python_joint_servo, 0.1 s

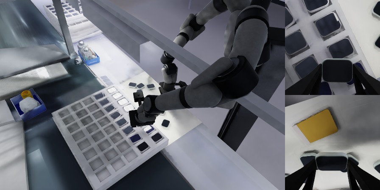R joints -37 29 -74 -109 -75 -51 -67, 270 40 34, 9 7 -99, -60 80 0, 47. L joints -69 74 -96 -101 40 11 -29, 341 272 108, 18 -39 -90, -89 -45 1, 47. Camera 170 806 846, 20 -67 -71, -96 -29 0
right.servo_j([-0.643, 0.499, -1.289, -1.911, -1.316, -0.882, -1.168])
right.gripper.move(0.047)
left.servo_j([-1.204, 1.288, -1.681, -1.770, 0.695, 0.193, -0.511])
left.gripper.move(0.047)

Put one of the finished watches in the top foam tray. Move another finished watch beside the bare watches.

right.servo_j([-0.635, 0.442, -1.351, -1.939, -1.357, -0.906, -1.185])
right.gripper.move(0.041)
left.servo_j([-1.177, 1.271, -1.630, -1.705, 0.767, 0.217, -0.491])
left.gripper.move(0.041)
